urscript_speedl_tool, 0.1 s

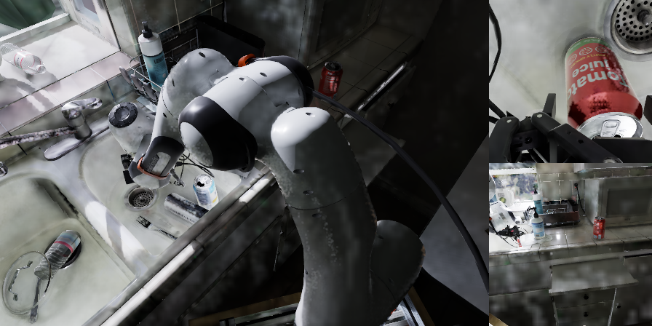R -313 821 665, -10 94 33, -95 1 -30, 87. Camera 709, -1 77 63, 100 1 0

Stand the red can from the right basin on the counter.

speedl(in_tool([0.006, 0.001, 0.019, -0.01, 0.04, 0.00]), a=5)
rq_move(74)
